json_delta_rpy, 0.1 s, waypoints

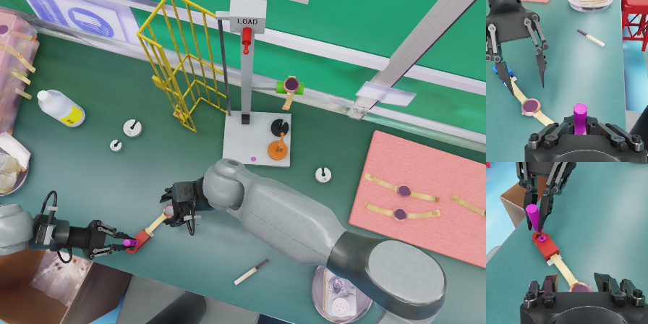R 318 92 78, -28 54 -80, 88 47 0, 53. L 219 141 83, 12 -70 -70, -99 -17 0, 17. Camera 295 -137 997, 23 7 -97, 28 -96 0

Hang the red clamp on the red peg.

{"right": {"position": {"x": -9.1, "y": 5.8, "z": -2.0}, "rotation": {"roll": -1.7, "pitch": -1.0, "yaw": 5.0}, "grip": 0.60}, "left": {"position": {"x": 2.5, "y": 28.7, "z": 5.0}, "rotation": {"roll": 0.0, "pitch": 0.2, "yaw": -0.3}, "grip": 0.00}}
